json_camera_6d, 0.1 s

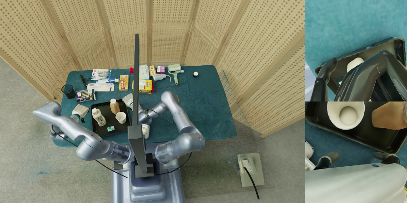R -179 39 1298, -11 50 86, -61 -72 34, 71, tips 0 82 138, -6 143 146, -16 79 90, -33 76 77, -52 81 73. L -489 111 1252, 9 44 89, 12 -90 43, 70, tips 5 70 148, 14 128 161, 23 70 97, 37 78 83, 50 83 70. Camera 1271, 1 -48 -88
{"right": {"position": [-0.179, 0.039, 1.298], "rotation": [-0.788, 0.485, -0.380, -0.606, -0.719, 0.341], "gripper": 0.071, "thumb": [0.000, 0.082, 0.138], "index": [-0.006, 0.143, 0.146], "middle": [-0.016, 0.079, 0.090], "ring": [-0.033, 0.076, 0.077], "little": [-0.052, 0.081, 0.073]}, "left": {"position": [-0.489, 0.111, 1.252], "rotation": [-0.989, -0.073, 0.132, 0.123, -0.896, 0.427], "gripper": 0.070, "thumb": [0.005, 0.070, 0.148], "index": [0.014, 0.128, 0.161], "middle": [0.023, 0.070, 0.097], "ring": [0.037, 0.078, 0.083], "little": [0.050, 0.083, 0.070]}}

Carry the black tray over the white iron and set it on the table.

{"done": true}
